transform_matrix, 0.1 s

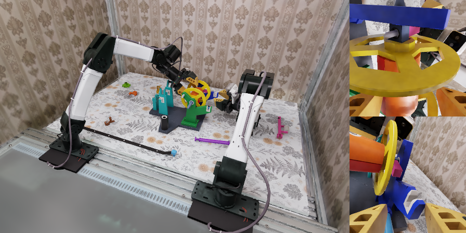R 464 -170 110, 33 95 3, 88 -31 35, 39. L 405 -56 158, -3 -86 -50, 9 -50 86, 58. Camera -405 -304 598, 76 31 -58, 38 -92 0
right matrix: -0.343 0.881 0.325 0.464 0.092 -0.313 0.945 -0.170 0.935 0.354 0.026 0.110; gripper: 0.039
left matrix: 0.995 0.092 -0.029 0.405 0.021 -0.501 -0.865 -0.056 -0.094 0.860 -0.501 0.158; gripper: 0.058

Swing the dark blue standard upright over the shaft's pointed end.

right matrix: -0.348 0.878 0.328 0.461 0.090 -0.317 0.944 -0.179 0.933 0.358 0.032 0.112
left matrix: 0.995 0.081 -0.054 0.400 -0.006 -0.496 -0.869 -0.053 -0.098 0.865 -0.493 0.173; gripper: 0.056
